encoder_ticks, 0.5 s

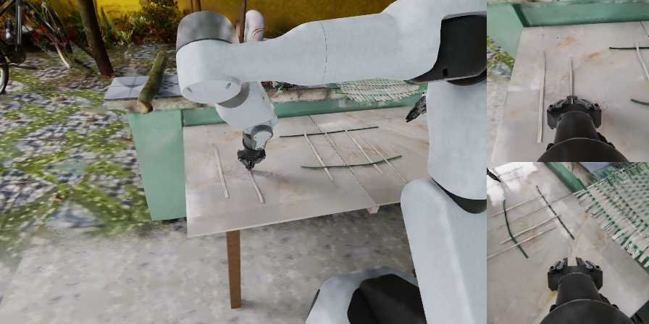R joints 38 32 -108 84 67 -17 -32, 506 -309 71, 23 36 -91, 83 -55 0, 27. L joints -1 -10 75 -104 -99 21 -24, 408 401 12, 41 -3 -91, -6 -100 0, 6. Camera -363 597 655, 77 -18 -61, -23 -97 0
2481,2417,822,3003,2810,1850,1681,27,2036,1939,2904,862,924,2283,1769,6

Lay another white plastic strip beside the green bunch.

2481,2417,822,3003,2810,1850,1681,28,2033,1942,2902,857,925,2281,1767,0
